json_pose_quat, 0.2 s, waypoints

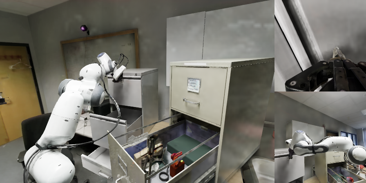R 801 270 595, 69 5 -72, -70 31 -65, 0. Camera -171 -547 806, 81 53 -24, 54 -84 -4
{"arm": {"position": [0.801, 0.270, 0.595], "rotation": [0.314, -0.553, 0.744, -0.203], "gripper": 0.000}}

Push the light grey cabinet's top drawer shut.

{"arm": {"position": [0.822, 0.274, 0.594], "rotation": [0.322, -0.565, 0.731, -0.206]}}
